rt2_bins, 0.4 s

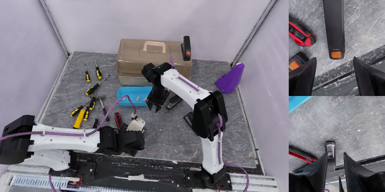R 292 -47 116, 6 -4 -100, -42 -91 1, 28. L 122 54 79, 53 -24 -82, -46 -89 -4, 60. Camera -127 -19 854, 55 3 -83, 7 -100 1

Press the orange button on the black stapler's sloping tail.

0 125 134 126 128 128 128 175 119 133 128 114 97 129 83
